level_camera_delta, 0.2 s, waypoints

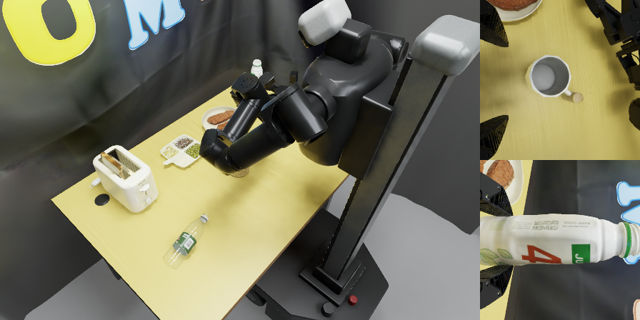R 78 1003 1382, -93 9 37, 37 0 93, 61. L 97 955 1078, 34 90 29, 65 0 -76, 89. Camera 1110, 0 74 67, 100 -1 0

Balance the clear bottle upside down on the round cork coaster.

R499500500500501500495 L460500450501493497499
